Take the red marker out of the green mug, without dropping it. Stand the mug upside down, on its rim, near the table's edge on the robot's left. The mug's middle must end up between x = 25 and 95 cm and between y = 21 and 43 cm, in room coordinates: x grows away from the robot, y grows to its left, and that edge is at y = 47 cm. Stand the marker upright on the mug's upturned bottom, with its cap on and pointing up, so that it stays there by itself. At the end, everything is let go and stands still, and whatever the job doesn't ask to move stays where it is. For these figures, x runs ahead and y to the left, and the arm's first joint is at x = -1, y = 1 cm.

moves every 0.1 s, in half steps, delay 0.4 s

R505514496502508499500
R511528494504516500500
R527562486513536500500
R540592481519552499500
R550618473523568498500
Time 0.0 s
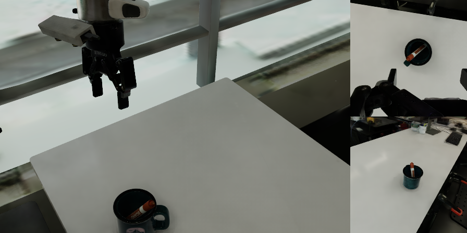C539 R467631413501596473433521572088e393543338

R554630467524576495500
R552636468525578493500
R549636467524578489500
R543628471520570490500
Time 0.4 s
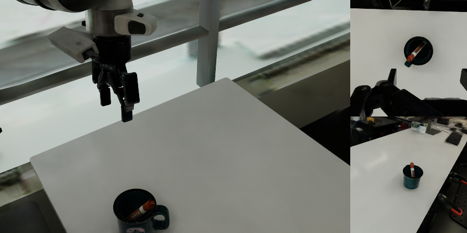C539 R472641411497598480449516585088e395543339

R535618474517562489500
R527598481514548491500
R522584485510540492500
R518560491507530495500
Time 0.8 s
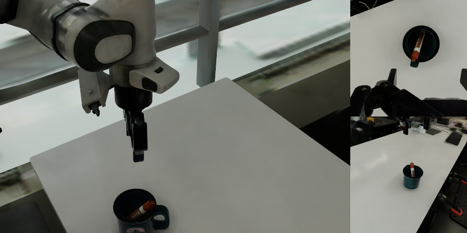C539 R480662406496600493484507599088e400543341

R515544494505522496500
R511524496504514499500
R507512497504510499500
R506504498502508499500
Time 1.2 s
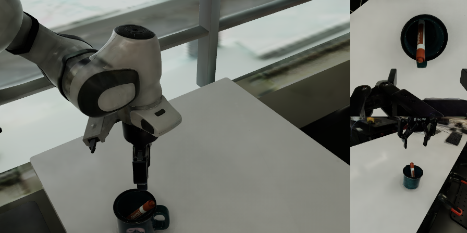C539 R483676403499600498505502600088e405543344

R506500498502506499500
R506500498
R506500498
R504500499
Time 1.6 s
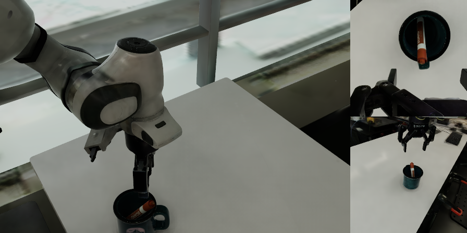C539 R484679403499600499509501600088e408543346

hold
hold
hold
hold
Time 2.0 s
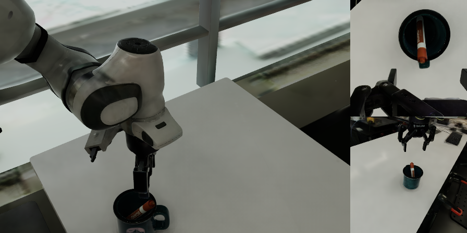C539 R485679403499600500511500599088e408543346

hold
R498518501499500498461
R498534501499500498461
R498564501500498500463
R500588500498498501473
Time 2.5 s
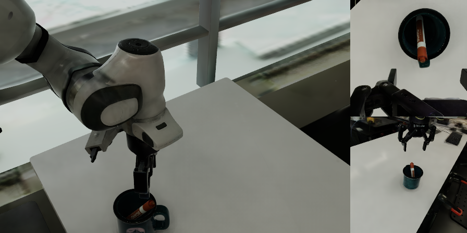C539 R485679403499600500512500599088e409543346

R502594499498498501482
R504590499498498501492
R504568500
R506550500
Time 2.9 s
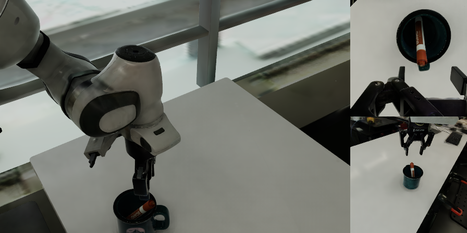C539 R484685403500600501512499599056e413544348

R506526500
R509512501
R511502500
R511498500
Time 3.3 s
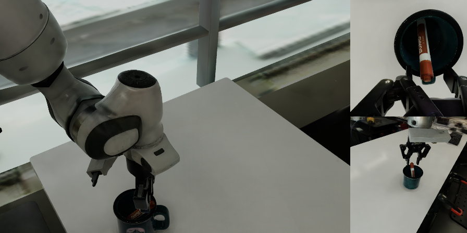C539 R483697403499600501512499599048e421546352

R511498500
R510498498
R508500499
R506500498
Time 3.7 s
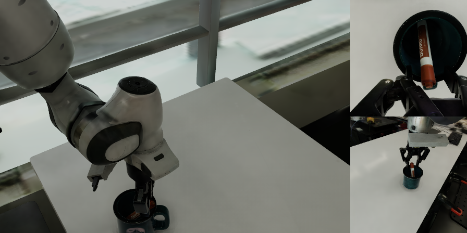C539 R483699403499600502512499599048e424547354

R503502497
hold
hold
hold
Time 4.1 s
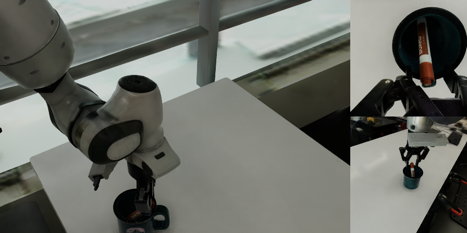C539 R484698404500600501511499599048e424547354

hold
hold
hold
R498498501498500501460
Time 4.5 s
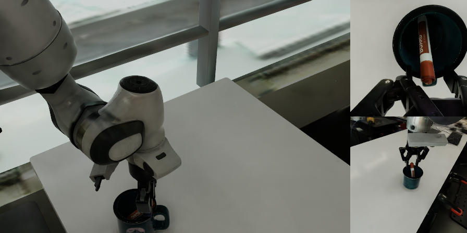C539 R484699403500600501511499599048e424547354

R498498501498500501460
R498498501498500501460
R498498501500500500465
R498498501500500500475
R498500501500500500482
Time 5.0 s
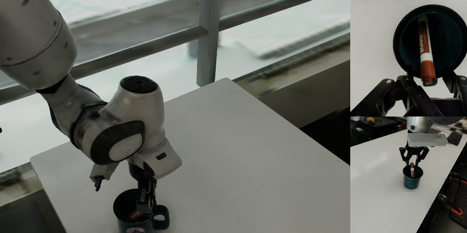C539 R484699403500600500511500599036e425547354

R498500501500500500482
R498500501500500500482
hold
hold
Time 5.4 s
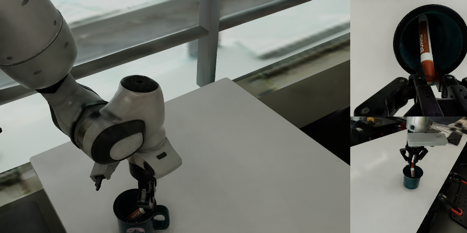C539 R485698403500600500511500599019e424547354

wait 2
R504482500
R513466500
R525424499
R538388499
R554358508501498491490
R565342514501496485490
R585364532500496470490
R601390548497496458490
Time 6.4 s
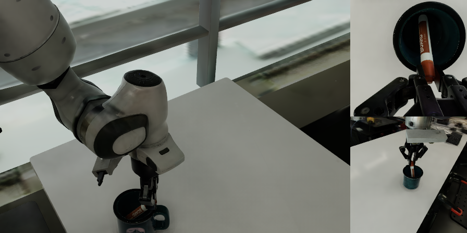C539 R487693404499600499512501599019e421546352

R617448563494498451490
R627496578496498448490
R639540593499498447490
R647570603501498451490
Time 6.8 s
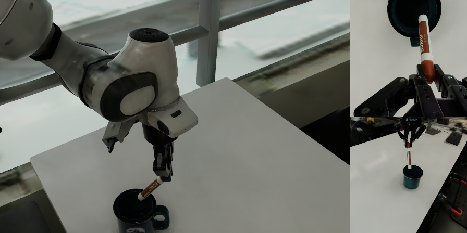C539 R499671408512599498511500599019e414544348

R648586609503496456490
R649590613504496458490
R632594607506496466490
R612598595504496471490
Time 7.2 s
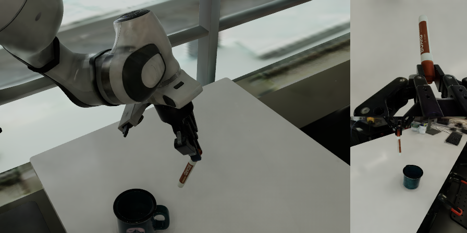C539 R517669417542590491512504599019e422547353

R578596571502496482490
R554594552501498491490
R530578536
R518562525
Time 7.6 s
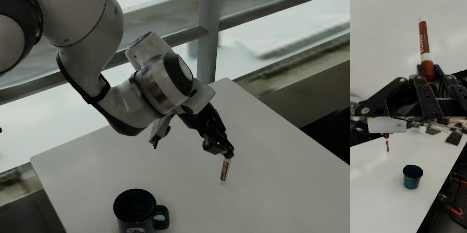C539 R537679429561579492512501599019e439556363

R509540518
R501526515
R495518510
R493516509
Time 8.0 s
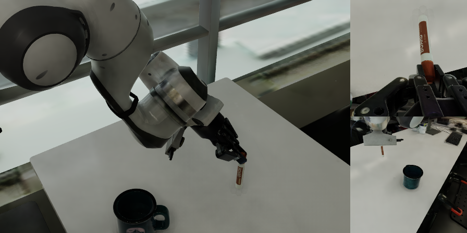C539 R544690434565576492512500599019e448564370

R492518507
R492518507
R493514505
R498508505
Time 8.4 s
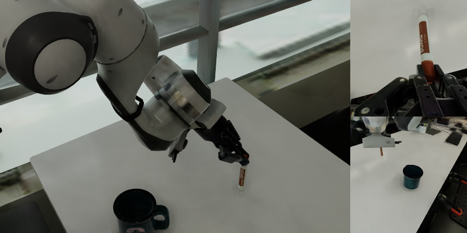C539 R545691435565576492512500599019e450566372

R500502504
R500500504
hold
hold
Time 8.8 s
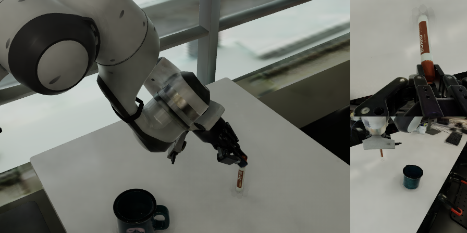C539 R544693435564576492512501599019e450567372

hold
hold
hold
hold
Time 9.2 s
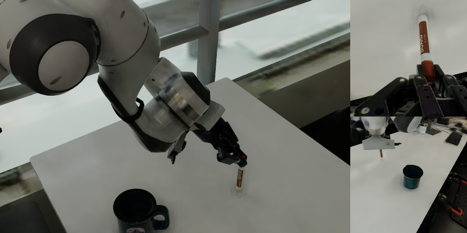C539 R544693436564576493511500599019e450567372

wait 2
R499506498
R499512498
R499514498
R499518498
R500520500
R501518502
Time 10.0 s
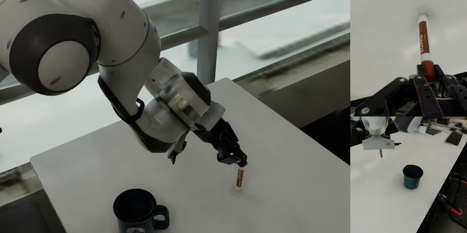C539 R544694436564577493511500599019e451567372

R501518504
R500500500500500500490
hold
hold
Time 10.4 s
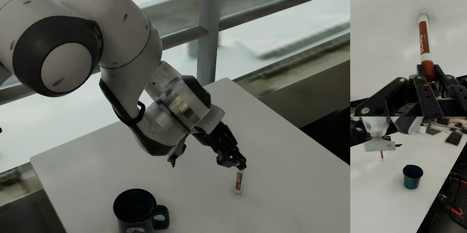C539 R544696435564577493510501600019e451568373

hold
R500500500500500500531
R500500500500500500531
R500500500500500500531
R498500501500500500523
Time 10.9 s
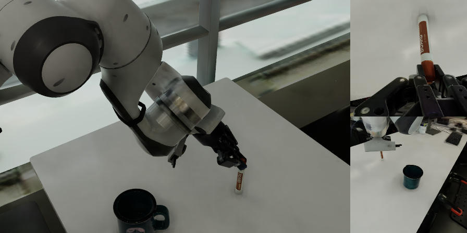C539 R544696435564577493510501600019e451568373

R487486500500500500513
R477474502
R456446502501500502500
R434422501
